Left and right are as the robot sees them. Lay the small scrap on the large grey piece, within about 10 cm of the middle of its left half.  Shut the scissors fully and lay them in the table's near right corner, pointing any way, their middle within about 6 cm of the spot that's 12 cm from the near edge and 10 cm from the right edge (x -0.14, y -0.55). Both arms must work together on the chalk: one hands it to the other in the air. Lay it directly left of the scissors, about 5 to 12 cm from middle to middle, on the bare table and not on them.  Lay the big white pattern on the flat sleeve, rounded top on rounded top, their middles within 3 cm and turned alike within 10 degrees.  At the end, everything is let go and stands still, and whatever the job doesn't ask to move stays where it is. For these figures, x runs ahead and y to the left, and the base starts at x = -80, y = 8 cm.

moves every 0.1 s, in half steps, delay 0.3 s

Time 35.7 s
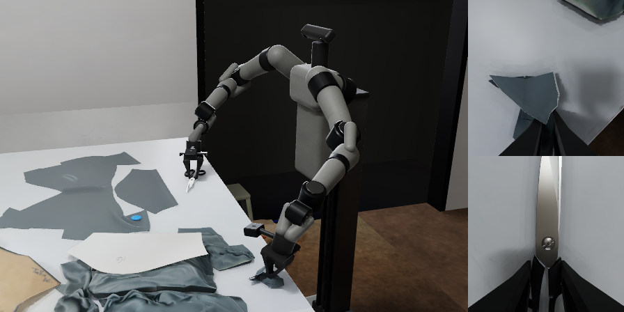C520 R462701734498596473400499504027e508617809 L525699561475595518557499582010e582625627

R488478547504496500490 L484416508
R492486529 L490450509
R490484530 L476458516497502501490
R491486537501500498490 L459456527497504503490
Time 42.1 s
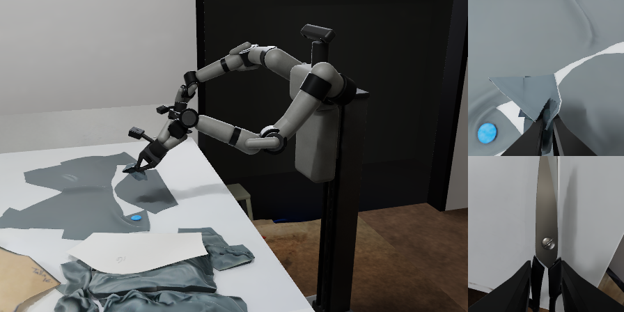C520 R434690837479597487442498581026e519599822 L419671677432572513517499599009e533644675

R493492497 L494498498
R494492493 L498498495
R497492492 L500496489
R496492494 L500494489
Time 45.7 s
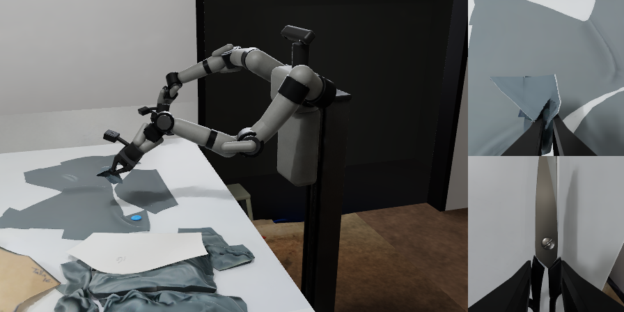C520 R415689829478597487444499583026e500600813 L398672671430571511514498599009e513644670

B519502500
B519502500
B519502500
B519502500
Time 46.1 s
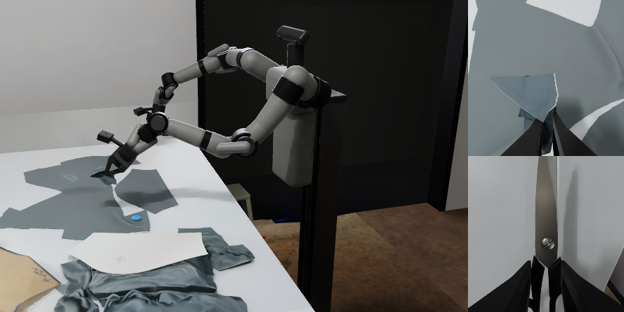C520 R410689827478597487444499583026e495600811 L394672669430571511514498599009e509644668

B518501500
B518501500
B513501500
B509501500
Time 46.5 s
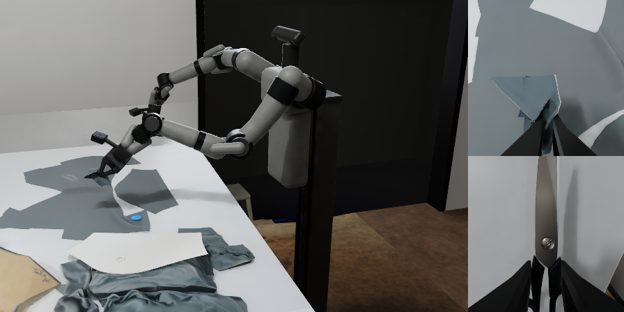C520 R406689825478597487444499583026e491600809 L389672667430571511514498599009e504644666

hold
hold
hold
hold
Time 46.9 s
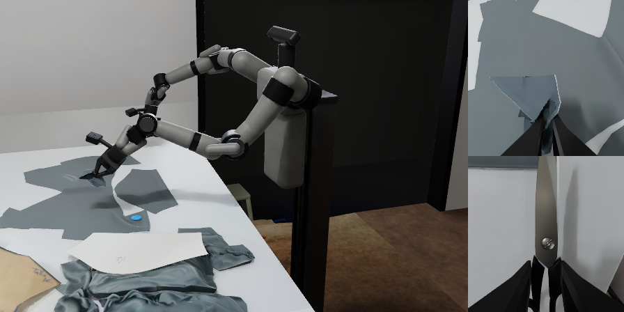C520 R402689824478597487444499583026e488600808 L386672665430571511514498599009e501644664

hold
R519502506 L500516500
R538506513 L501534498
R556506531 L503558497
R565504541 L505572498501500498492
R563504541 L503568497
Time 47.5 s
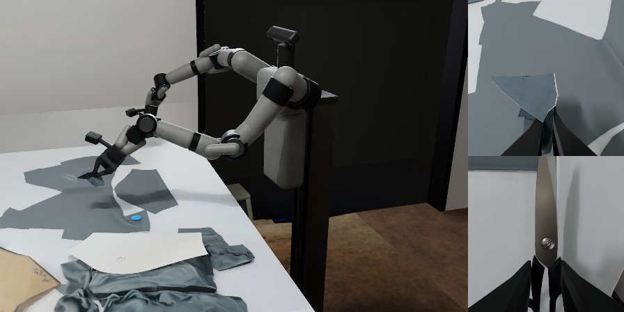C520 R404690822478596485444500583026e488599808 L385672665429569511514499599009e501644664

R560504537 L503558497
R563504536502500501490 L503550499498500499492
R564504534 L502544501
R561510535 L502544501
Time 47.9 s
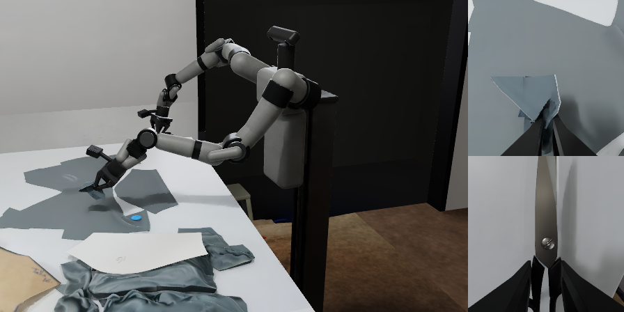C520 R416692827478596485444500583026e494592810 L385684665429569512515498599009e502647665

R560516533 L502544501
R546514525 L502530505
R524522516 L501522509
R503532508 L500520506
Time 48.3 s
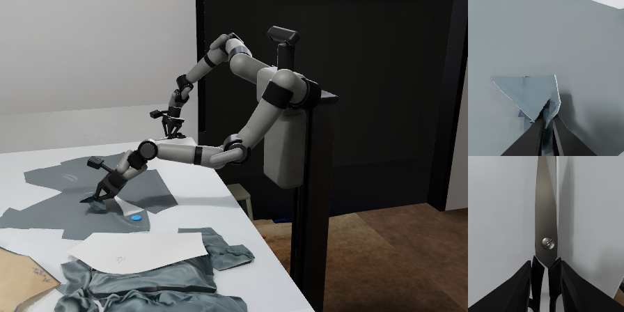C520 R429695833478596484443501582026e498587811 L385693663429570511515500599009e503648665

R500530504 L502518505500498500536
R503526499 L507516503501498498536
R496516499 L507512505501500496528
R496510505 L502502505501500498508
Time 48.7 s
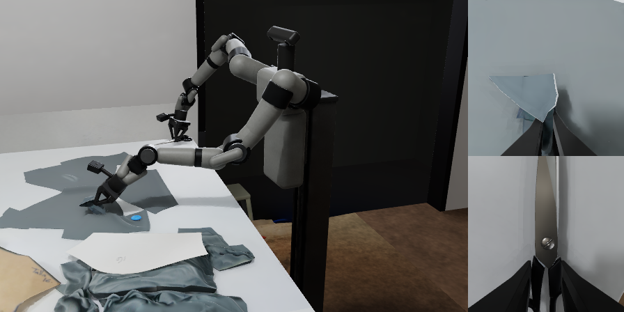C520 R434700836479597486444500583026e498588811 L385696664428569511515500599012e503648666

R495504502501500503523 L500498504
R495502502499500502523 L501498503
R495500502499500502521 L506480502
R497500501 L513466501
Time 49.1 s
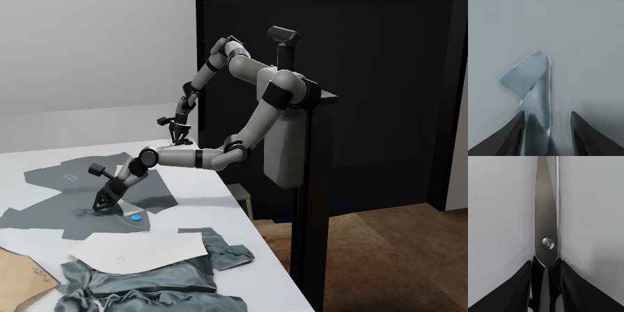C520 R435703835479597485444501583027e497590811 L385698664429569511514500599044e503649666

R499500497 L521448496500502500500
L532442489499504497500
L528466490
R501476498 L528488485499512493500
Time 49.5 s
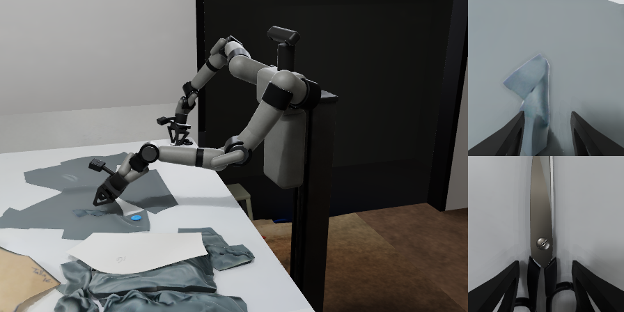C520 R434703836478597486444500583048e497590811 L387693664429569511514499599044e504650665

R501454498 L537502483496522488500
R495432496 L535500471492522488500
R496420499498500499500 L526492472491518490500
R496426490494500498500 L523496486494516489500
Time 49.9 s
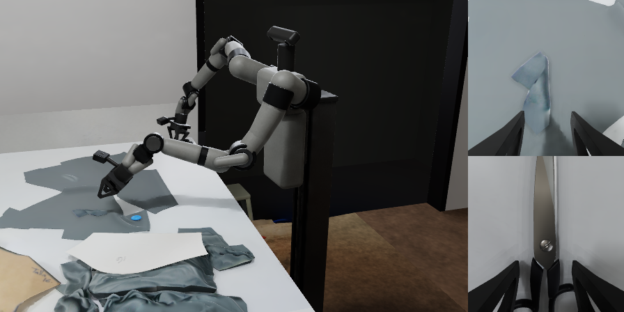C520 R434701834478596484443501582048e498589811 L392687662432572514520500598044e508651660

R490444472488500497500 L525496486496516490500
R479456451481498499500 L525498486496516490500
R476462441478496500500 L526502484494514489500
R480464442479496498500 L527502487494514489500
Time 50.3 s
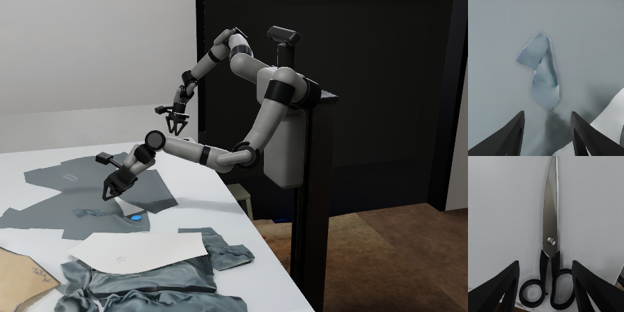C520 R432689832479596481443504582048e502582811 L397687657439577518533503594044e510648650

R481466441477496497500 L528502490494516489500
R480466438479496498500 L527502487494514489500
R481468434479496498500 L524500488494514489500
R480466432477496497500 L523500490494514489500
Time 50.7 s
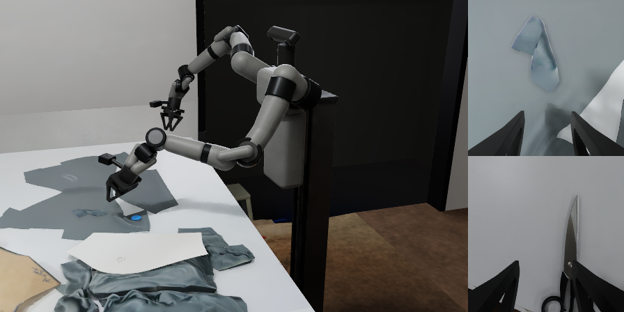C520 R428681821480592467441516579048e502580810 L402687655447582521543505590044e511643645

R480466436477496497500 L525502491492514488500
R483466435479494498500 L526506489493512486505
R486466432480494496500 L525506491493514486505
R486466434480494496500 L522504489492514488500
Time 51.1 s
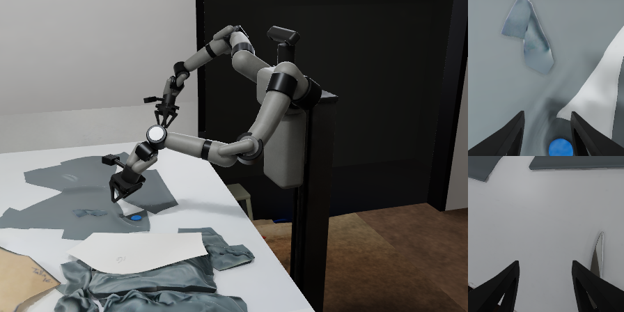C520 R423675809481586453439528574048e502580810 L407688653455587522552505585044e512638640

R486464434479494498500 L522504487492512488500
R490466434480496496500 L523506490492512488500
R490464434480496496500 L525508493492512488500
R493462432482494497500 L525508493493512486500
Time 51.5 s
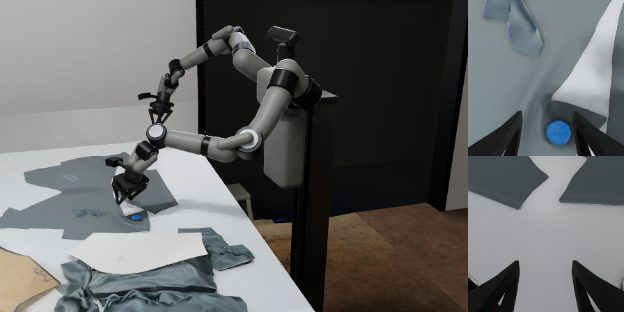C520 R420668796484579440437538567048e501580810 L412689652465591521560504580048e512633637

R494462433482494497500 L525506493491512486500
R495464438484494498500 L520504493492510488500
R499478461490496498500 L512502496495508491500
R500482468491496496505 L510504496496506494500
